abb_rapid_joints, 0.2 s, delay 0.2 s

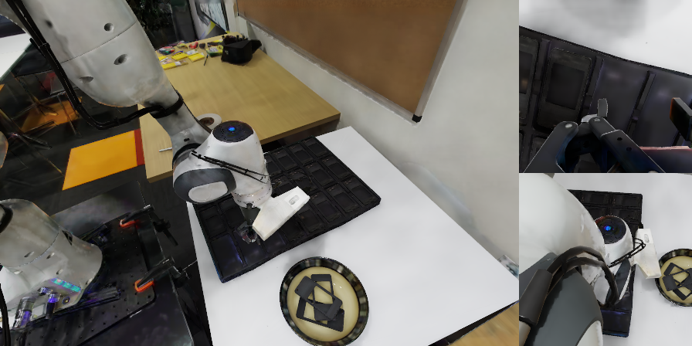R joints -18 25 -2 -142 -3 172 -118, 458 -169 96, 8 -5 -100, -98 -17 -7, 63. Camera 304 -496 696, 31 63 -71, 85 -52 -10
MoveAbsJ [-17.6,25.4,-2.4,-141.6,-2.7,172.4,-117.7], vmax, fine, tool0;
g_MoveTo 63.4;

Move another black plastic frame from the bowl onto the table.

MoveAbsJ [-32.5,32.0,-0.2,-128.2,-1.0,167.4,-138.6], vmax, fine, tool0;
g_MoveTo 63.5;
